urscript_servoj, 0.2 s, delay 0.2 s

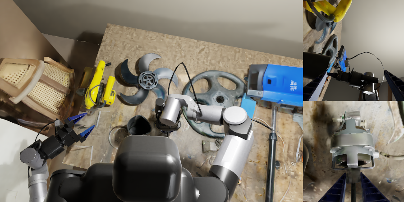R joints -78 -45 88 -99 -79 68 -19, 307 -116 104, -3 0 -100, 5 -100 0, 27. L joints 18 26 22 -96 123 69 80, 313 258 234, 71 -70 -10, 30 18 94, 103. Camera 25 -28 1323, 34 0 -94, 4 -100 1
servoj([-1.3693, -0.7903, 1.5329, -1.7289, -1.3832, 1.1902, -0.3293]) # right
rq_move(189) # right
servoj([0.3201, 0.4516, 0.3783, -1.6709, 2.1448, 1.2052, 1.3901]) # left
rq_move(0) # left

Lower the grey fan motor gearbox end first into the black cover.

servoj([-1.3641, -0.6798, 1.4025, -1.2971, -1.7204, 1.3088, -0.3633]) # right
rq_move(255) # right
